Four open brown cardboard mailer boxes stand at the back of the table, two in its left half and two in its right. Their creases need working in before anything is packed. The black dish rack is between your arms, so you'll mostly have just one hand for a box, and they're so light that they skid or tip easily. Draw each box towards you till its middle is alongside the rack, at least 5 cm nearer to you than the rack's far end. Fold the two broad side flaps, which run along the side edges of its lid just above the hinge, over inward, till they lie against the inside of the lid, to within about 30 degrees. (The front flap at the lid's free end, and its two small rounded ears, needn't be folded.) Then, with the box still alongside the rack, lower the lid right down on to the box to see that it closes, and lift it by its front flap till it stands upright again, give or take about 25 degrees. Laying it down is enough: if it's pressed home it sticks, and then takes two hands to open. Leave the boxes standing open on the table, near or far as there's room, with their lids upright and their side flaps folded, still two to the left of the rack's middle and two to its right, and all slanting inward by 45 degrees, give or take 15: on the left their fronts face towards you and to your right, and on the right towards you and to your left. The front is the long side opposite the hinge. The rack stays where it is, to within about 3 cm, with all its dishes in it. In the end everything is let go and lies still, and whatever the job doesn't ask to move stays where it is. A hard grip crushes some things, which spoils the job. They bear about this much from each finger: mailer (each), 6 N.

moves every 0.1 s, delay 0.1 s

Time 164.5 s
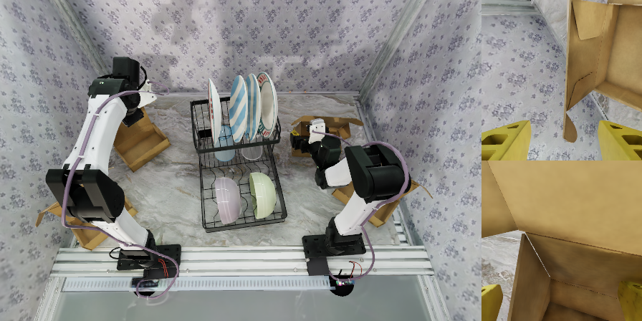C560 R563681394481518596597492521080 L404645383451575544554566448045

R502493498500496499500
R498494499500496500500
R498494499500496500500
R499494499500497501500
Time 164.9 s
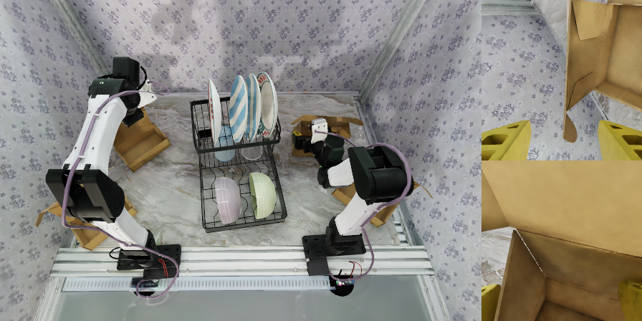C560 R564680394480518596597490522080 L404645383451575544554566448045

R499494499500497501500
R500495499
R500496500
R500498501
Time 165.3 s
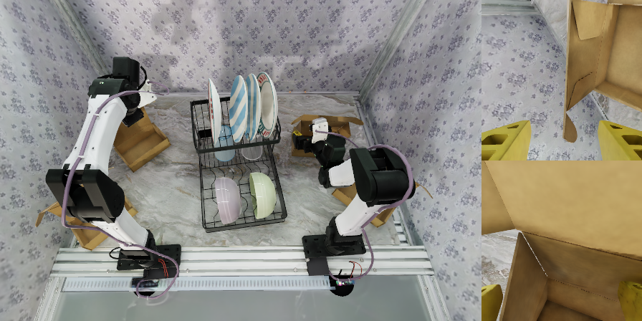C560 R564679394478518596597491524080 L404645383451575544554566448045

hold
R500498501
R501498501
R501497502
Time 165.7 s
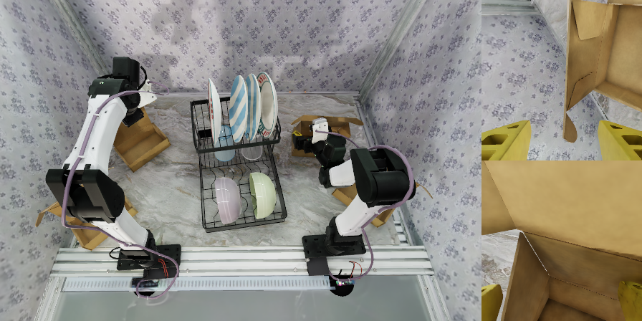C560 R564679393477519595596491525080 L404645383451575544554566448045

R501497502
R501497502
R500498502
R500498502
R500497502
R504497504502501500500
R508496505502502500500
R511498506503503500500
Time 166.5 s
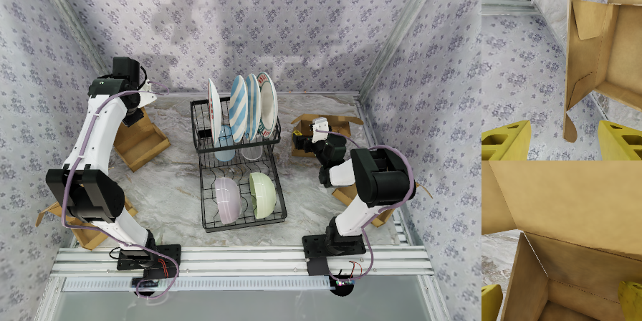C560 R564679394477518596596491525080 L404645383451575544554566448045

R512500507503504500500
R512501506503504500500
R514503506503504500500
R518503504503506500500
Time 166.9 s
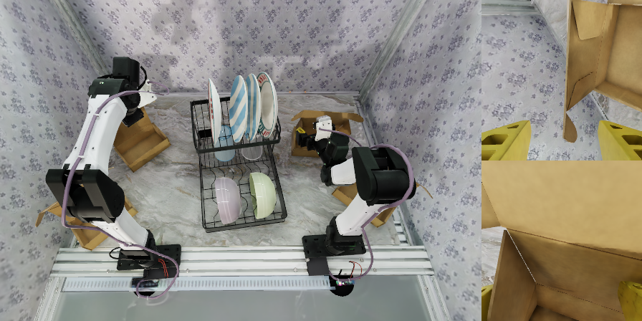C560 R568678395481516597597491521080 L404645383451575544554566448045

R521503503504508500500
R522502502505512502500
R524503502505516503500
R524506500505520505500
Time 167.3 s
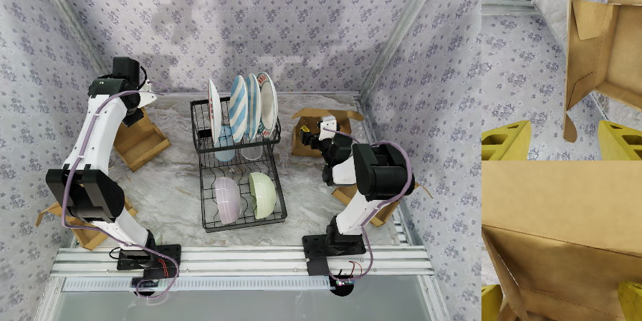C560 R573677397488512599599490513080 L404645383451575544554566448045

R524510498504523506500
R520514496501525507500
R514516494499525508500
R507514494499522509500
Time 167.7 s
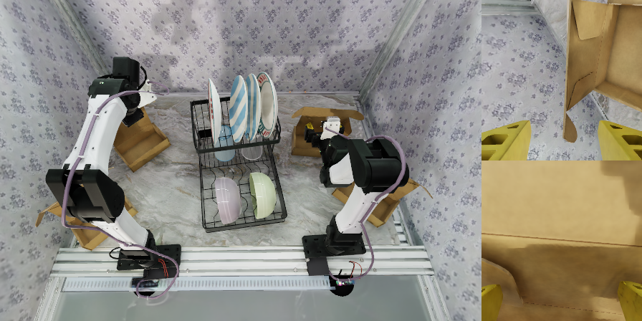C560 R578678398507509599600494493080 L404645383451575544554566448045

R504513494500520510500
R501512496500512508500
R498509498500506506500
R500507499500503504500
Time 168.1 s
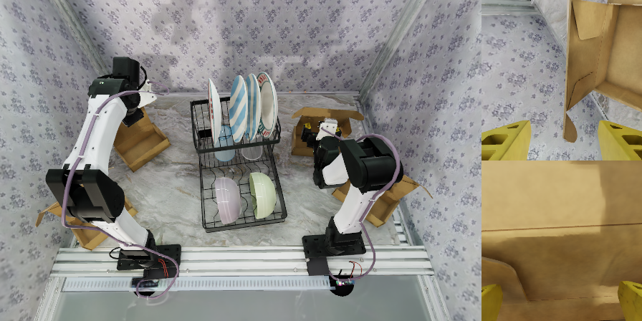C560 R578680397518511598598500482080 L404645383451575544554566448045

R499506500500502503500
R499507500
R499506499
R499507499
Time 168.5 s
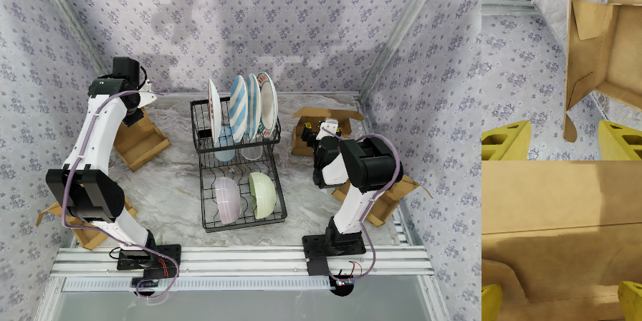C560 R578679397518510598598502482080 L404645383451575544554566448045

R499507499
R498507499
R498504499
hold
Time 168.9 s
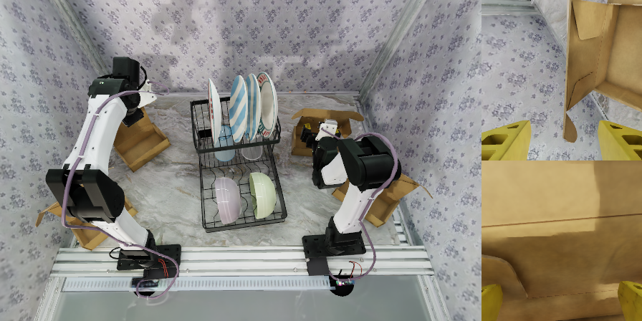C560 R577681397519512598598502481080 L404645383451575544554566448045

hold
hold
hold
hold
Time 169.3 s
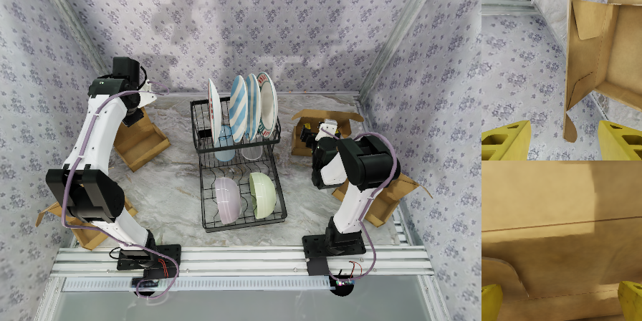C560 R577681397519511598598503480080 L404645383451575544554566448045

hold
hold
R511505491495514496512
R522508483491528492512
R521507480489533490506
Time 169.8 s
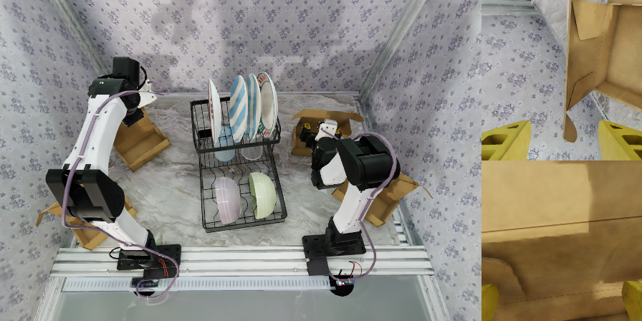C560 R578681396524511596597502475088 L404645383451575544554566448045

R520502479489533489500
R519495481490531488500
R518492480489530488500
R518494480488530487500
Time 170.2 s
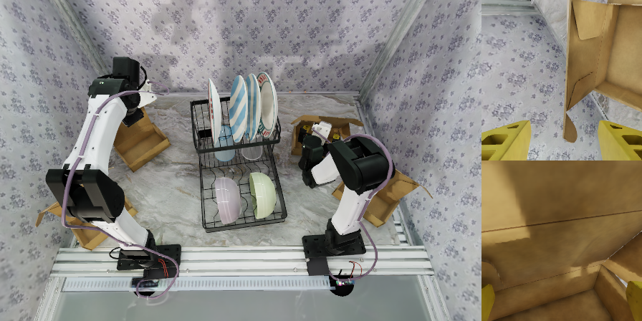C560 R580682392553515584585489448091 L404645383451575544554566448045

R518495479486529487500
R516494484489527490500
R513491488492524493500
R515490493497516497500
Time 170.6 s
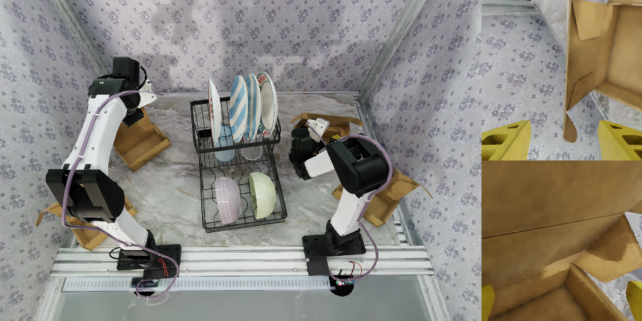C560 R581680391570514570571480432091 L404645383451575544554566448045

R518492497499508500500
R525496495498505500500
R529495496498504499500
R530495496499501500500
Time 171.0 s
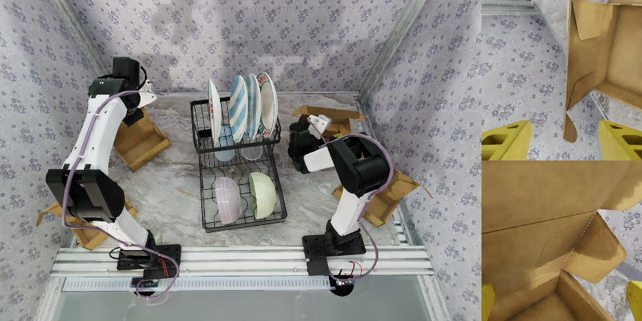C560 R585678391577513563564481426091 L404645383451575544554566448045

R527495497500498501500
R527498494498498500500
R527500492497499499500
R513499502502486504500
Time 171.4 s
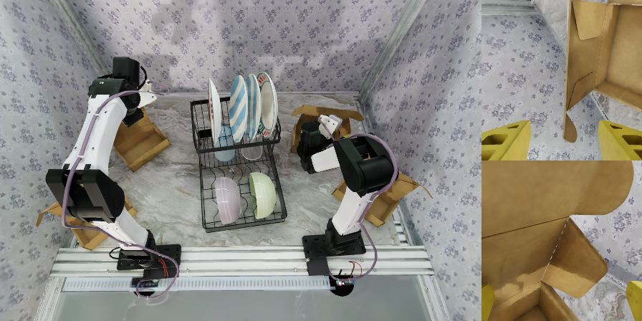C560 R593678390578513561562483424091 L404645383451575544554566448045

R498497513508473510500
R493495514511469512500
R492494512511470512500
R493497507509476510500
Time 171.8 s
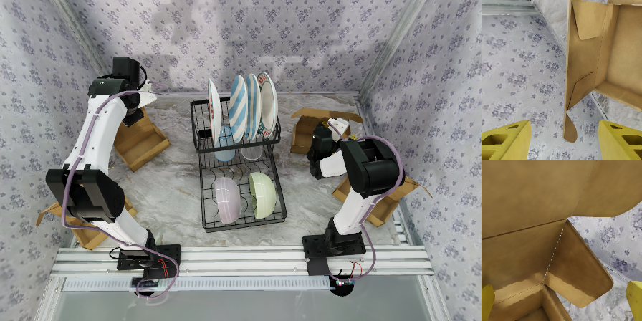C560 R596680391566516574575492435091 L404645383451575544554566448045

R494498505507481509500
R496499502506486508500
R500500499504490507500
R501500498503493505500
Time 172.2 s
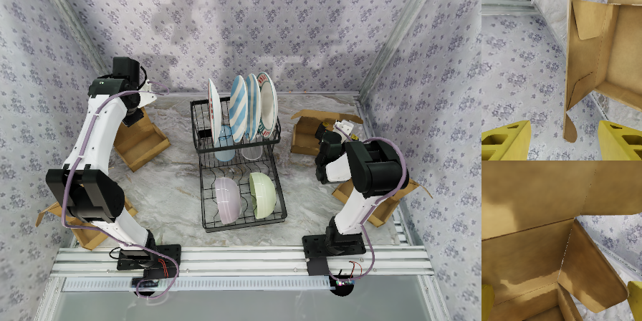C560 R596681392553517583584502446091 L404645383451575544554566448045

R500499498502495504500
R500498498501496502500
R500498497501497502500
R501498497
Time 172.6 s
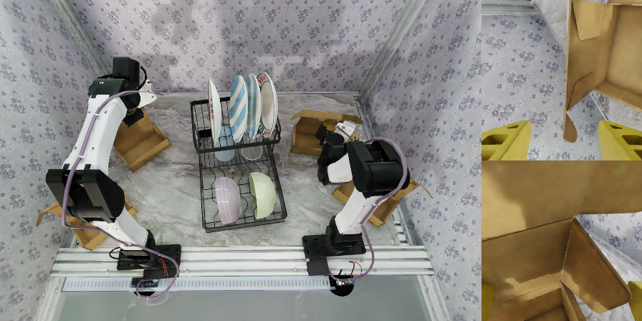C560 R596681393550517585586505449091 L404645383451575544554566448045

R501498497
R501497497
R501496498
R501498499
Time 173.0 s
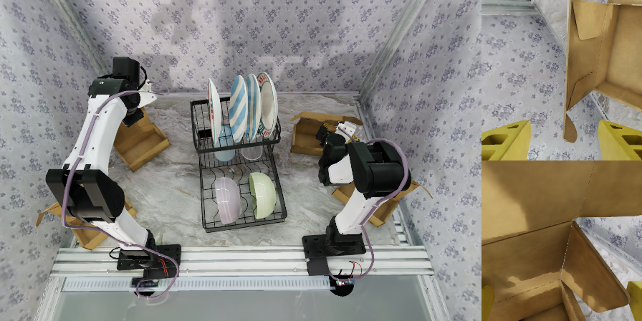C560 R596681392548517586586507450091 L404645383451575544554566448045

R500500500
hold
hold
R497502502498498500489
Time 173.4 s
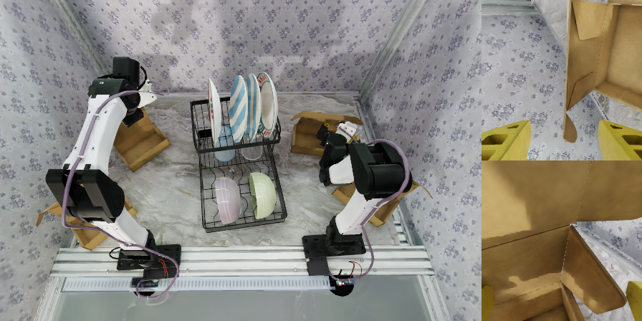C560 R596680392548517586587507451091 L404645383451575544554566448045

R494503505497496500489
R492501507497495500493
R491500509497495500500
R492496510498496500500
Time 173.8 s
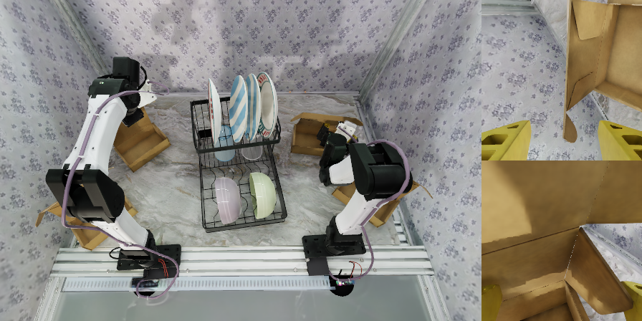C560 R595681392545518587588507453080 L404645383451575544554566448045

R492492512499497500500
R489491513501498499500
R486491512503500499500
R481494511503499499500
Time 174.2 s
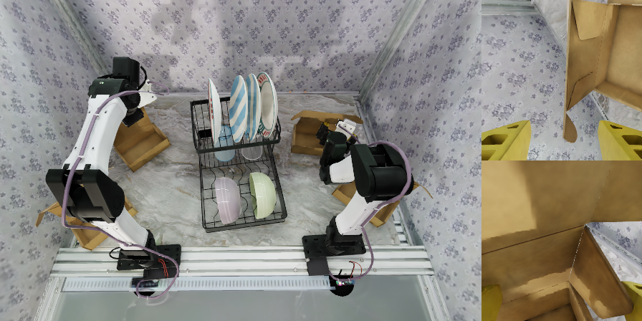C560 R594679394543518588589507455080 L404645383451575544554566448045

R478496511503498499500
R478497512504497499500
R478497512505496499500
R478498513506492498500
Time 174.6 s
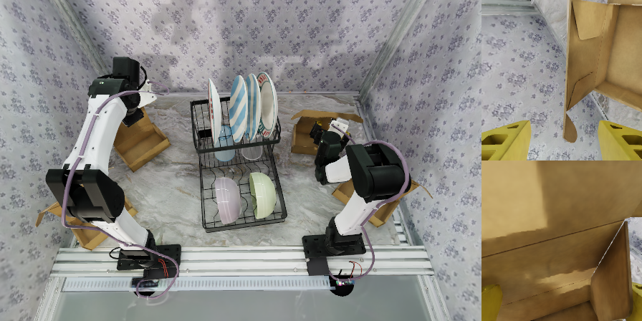C560 R586679395538516591592508461080 L404645383451575544554566448045

R477496514506488497500
R477497513506483495500
R475500512504479492500
R478505509501476490500
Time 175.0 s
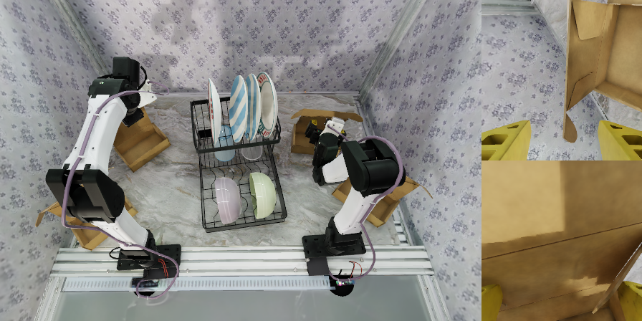C560 R582678397529511595595510470080 L404645383451575544554566448045

R483511505498476489500
R490513502497478488500
R492514501496480488500
R497512500497488491500
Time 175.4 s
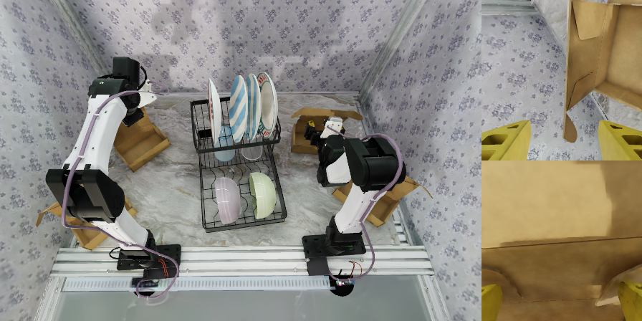C560 R580679399509509599600502491080 L404645383451575544554566448045

R500511500497495493500
R498510500498498495500
R499510501498499496500
R499510501498499497500
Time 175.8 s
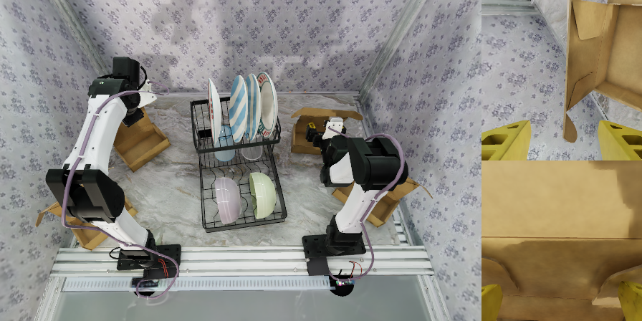C560 R580679399506509599600498494080 L404645383451575544554566448045

R499510501498499497500
R499510500498500497500
R499510500498500497500
R499508500
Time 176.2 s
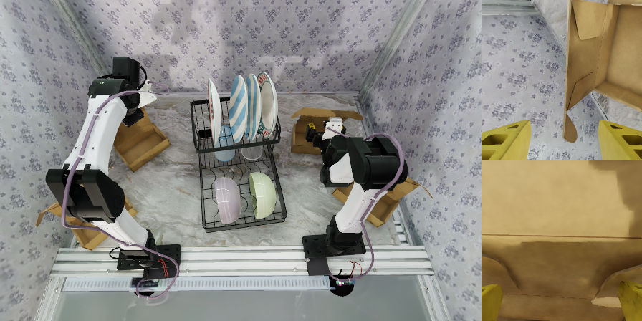C560 R580680399506510599600497495080 L404645383451575544554566448045

R499504500
hold
hold
hold
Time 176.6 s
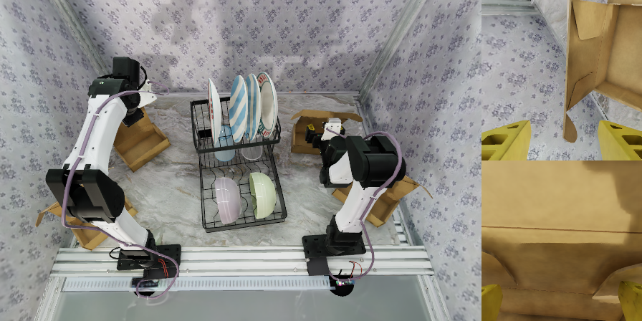C560 R580681399506511599600495495080 L404645383451575544554566448045

R502500499498502494470
R503499497496504487470
R501497497495503482484
R498494496495503479500
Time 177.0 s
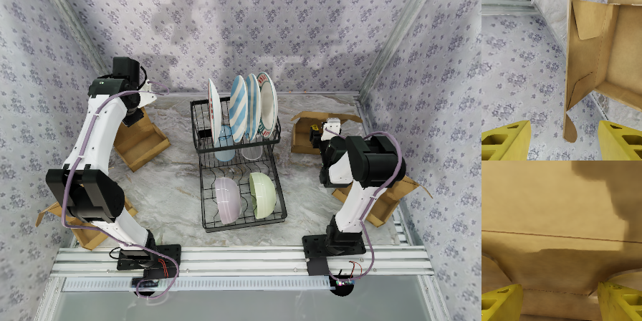C560 R580681398507511599599489494051 L404645383451575544554566448045

R497489494495501474484
R497488492494500470484
R498488490492498464491
R498489489491497460500
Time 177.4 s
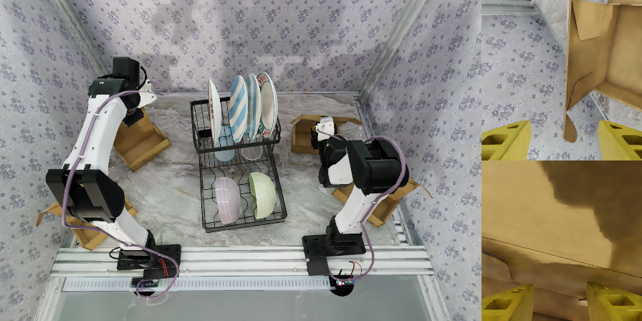C560 R579678397509511599592460497035 L404645383451575544554566448045

R498489488490496457500
R497490487490496456500
R497492486490496455500
R498493485490496454500
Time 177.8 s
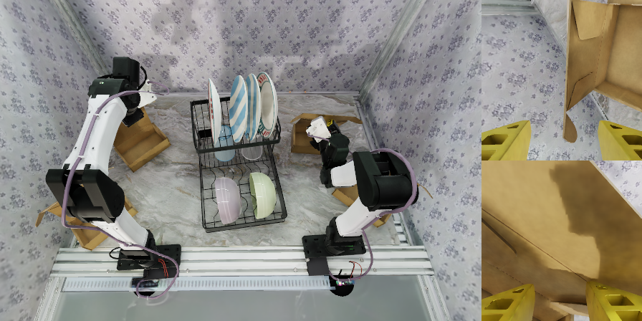C560 R578673394508512599571430502034 L404645383451575544554566448045

R498495484489496453500
R498495484489496453500
R498494484491496456500
R499494485491496458500
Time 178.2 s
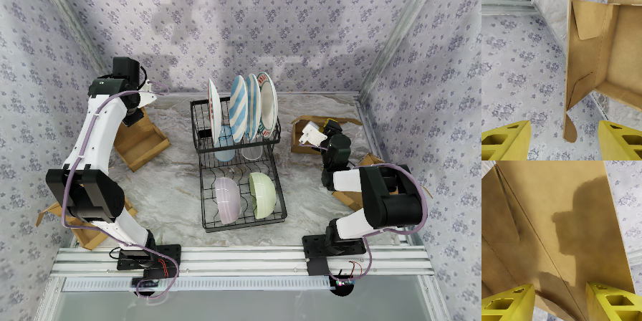C560 R577670390508512599534406509034 L404645383451575544554566448045

R500494486493497470500
R500493488496499481500
R499494488497500490500
R499496488497500494500
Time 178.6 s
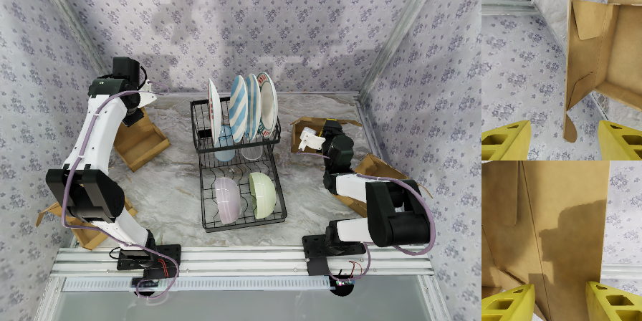C560 R576666387508512599504401512034 L404645383451575544554566448045

R499493488498501496500
R499490488500501497500
R499494491
R500499494
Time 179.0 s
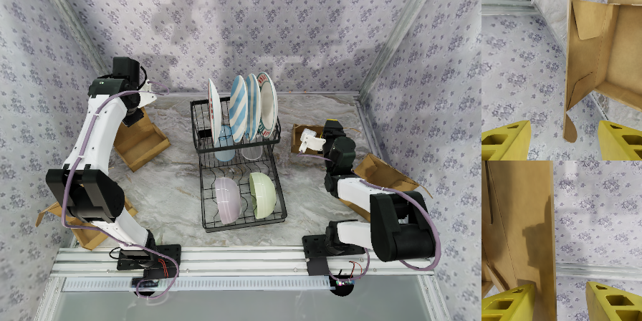C560 R576663384507510599501400510034 L404645383451575544554566448045

R501502496
R501502496
R501502496
R501501496
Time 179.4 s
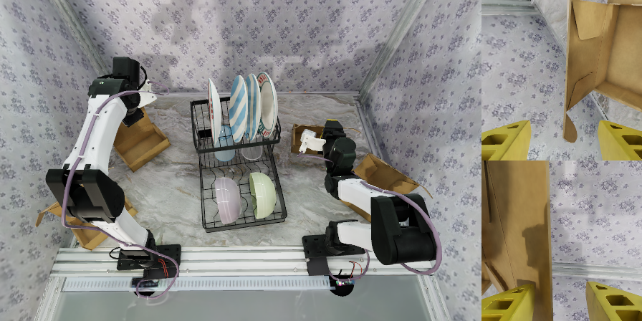C560 R576663384507510599500401510034 L404645383451575544554566448045

R500500497
hold
hold
hold
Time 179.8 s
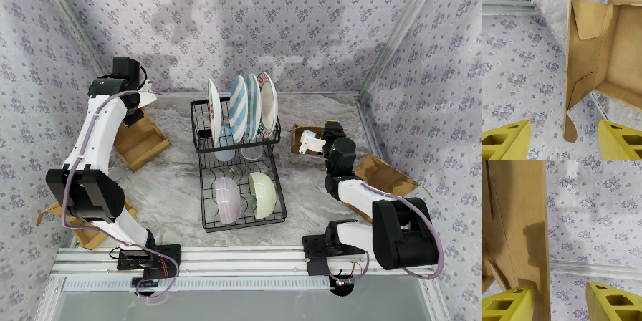C560 R576663383508512599499401512034 L404645383451575544554566448045

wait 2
R500498501
R500498501
R500498501
R500498501
R500511498493500501500
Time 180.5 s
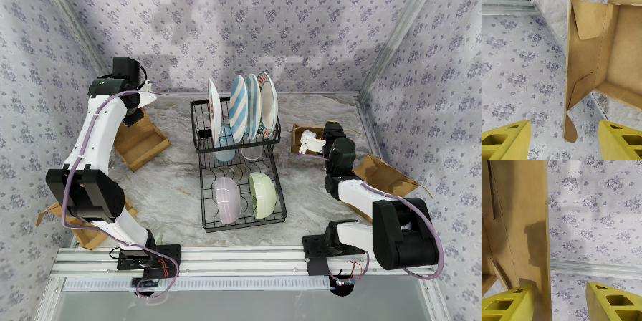C560 R576664383509512599500401512034 L404645383451575544554566448045

R500524495484500501500
R500524495482500501500
R499518497483500501500
R498510500487500501500
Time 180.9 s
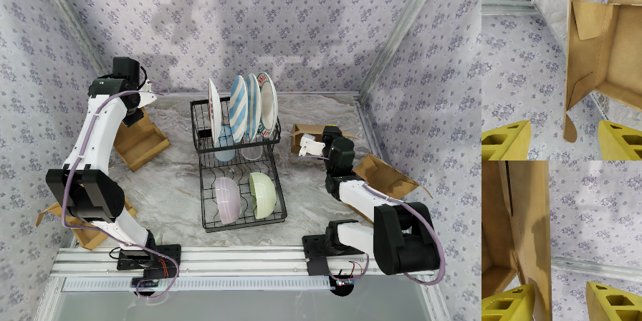C560 R576669381509524597500403524034 L404645383451575544554566448045

R498507501490500502500
R498508500492500502500
R498507500493500502500
R498506501496499502491
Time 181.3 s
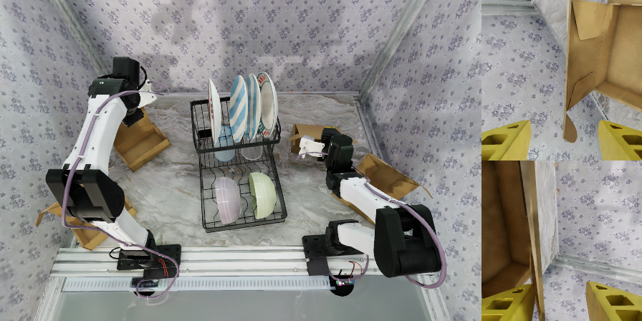C560 R576673380509534593502406534034 L404645383451575544554566448045

R497503502499499501491
R497504502501499501495
R497508500502499501500
R497519496500499501500
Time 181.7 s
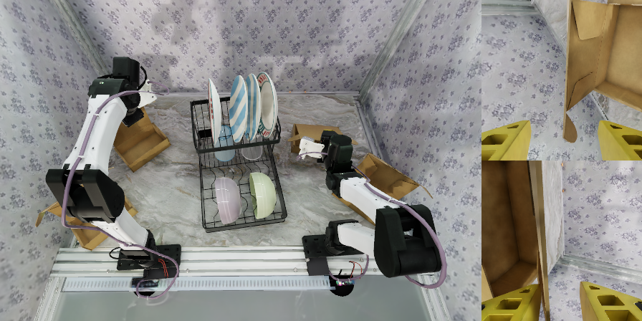C560 R576675380509536593503407536026 L404645383451575544554566448045

R498529492497499500500
R498522494497499500489
R499510499500499500489
R499500503502499500494
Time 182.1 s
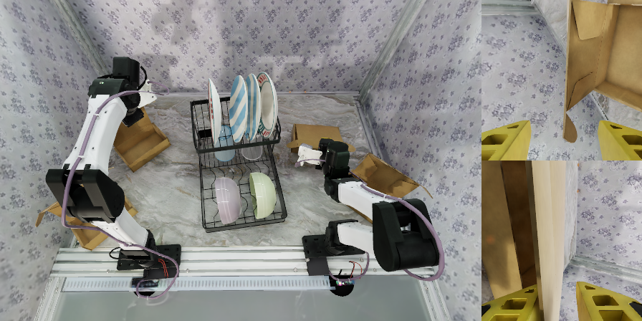C560 R576682377509540591503408540015 L404645383451575544554566448045

R498499503
R499502502
R499502502
R499502501
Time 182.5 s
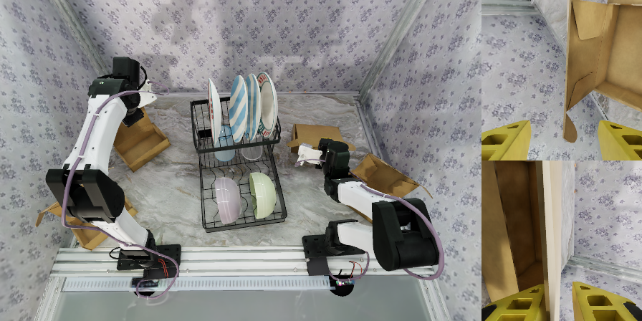C560 R576682377509539592503408539015 L404645383451575544554566448045

hold
hold
hold
hold
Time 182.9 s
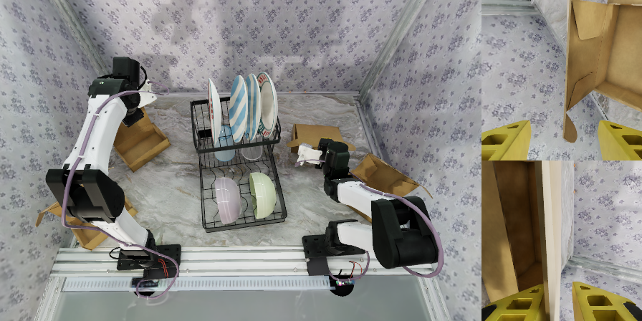C560 R576682377509538592503408538015 L404645383451575544554566448045

R500501500500500500495
R500501500500500500495
R500501500500500500495
R500500500500500500495
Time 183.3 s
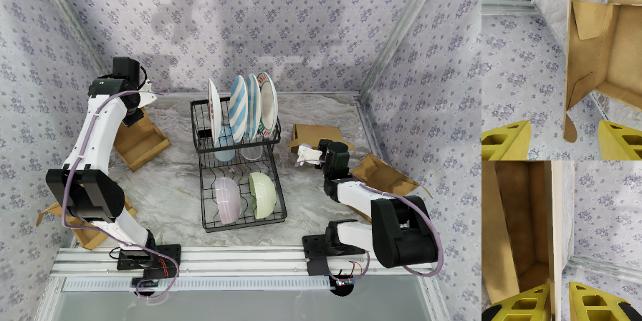C560 R576682377509538592503408538009 L404645383451575544554566448045

R500500500500500500495
hold
hold
hold
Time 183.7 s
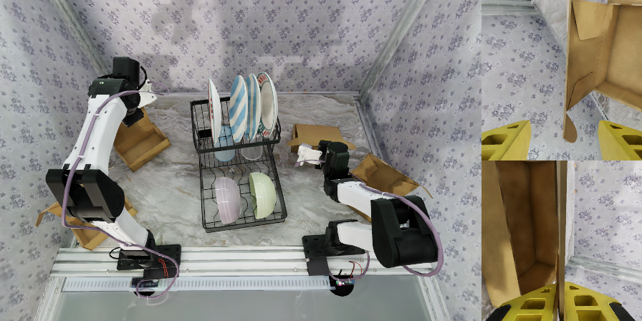C560 R576682377509538592503408538002 L404645383451575544554566448045

hold
R499502494499501499500
R499505488
R497506482
R497504480
R496501482
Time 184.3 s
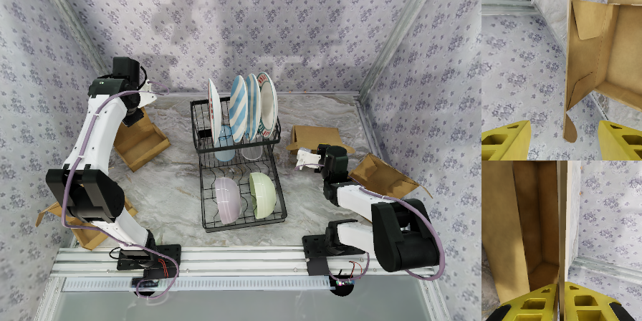C560 R574684373507539592502408539002 L404645383451575544554566448045

R495501483501501501500
R498502488500502501520
R501503492499503501520
R503503495498503500513
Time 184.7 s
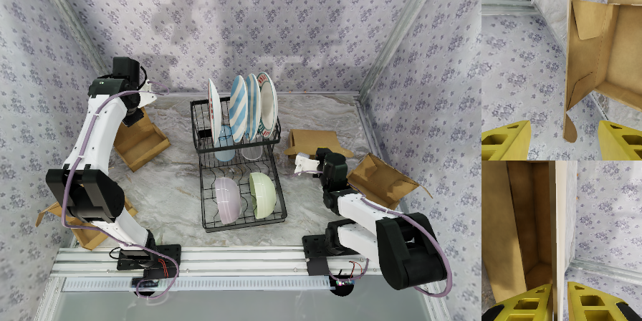C560 R572684370506537593501407536014 L404645383451575544554566448045

R504503496498503500500
R503504496498503500500
R503504496497503500500
R503503496498502500500
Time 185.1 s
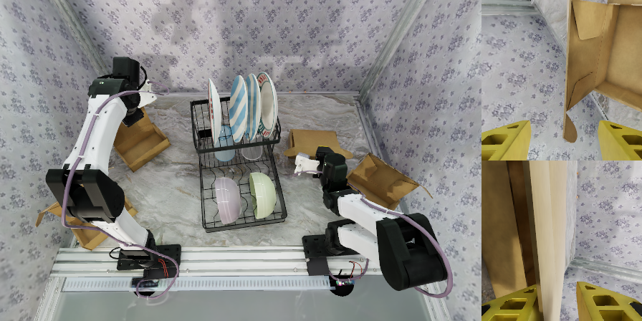C560 R573684370507537593502407537021 L404645383451575544554566448045

R503502498
R502501499
hold
hold
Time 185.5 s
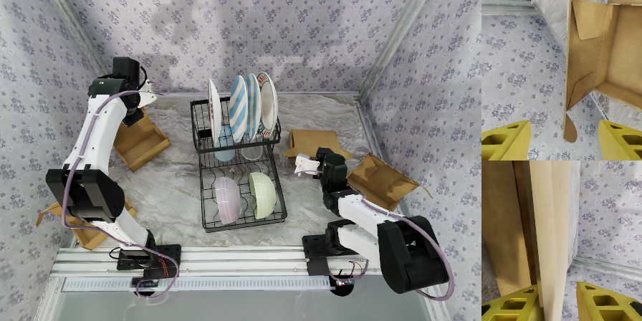C560 R573684369508538592502408538021 L404645383451575544554566448045

hold
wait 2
R499501502500500500510
R499503503500499500510
R499506503500499500505
